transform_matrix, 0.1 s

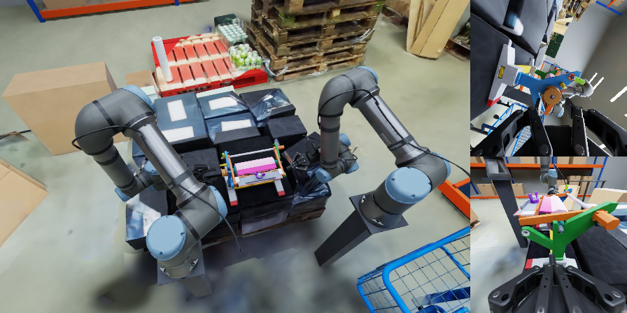R 367 -183 117, 0 87 -50, 100 0 0, 0. L 386 214 161, -1 -100 0, 40 0 92, 56. Camera -264 245 1146, 59 -12 -79, -22 -98 -1
right matrix: -0.001 1.000 0.000 0.367 0.502 0.000 0.865 -0.183 0.865 0.001 -0.502 0.117; gripper: 0.000
left matrix: 0.916 0.402 -0.008 0.386 -0.010 0.001 -1.000 0.214 -0.402 0.916 0.005 0.161; gripper: 0.056

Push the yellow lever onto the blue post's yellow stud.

right matrix: -0.003 1.000 0.001 0.367 0.501 0.001 0.865 -0.183 0.865 0.003 -0.501 0.116
left matrix: 0.909 0.417 0.000 0.389 -0.006 0.013 -1.000 0.214 -0.417 0.909 0.014 0.163
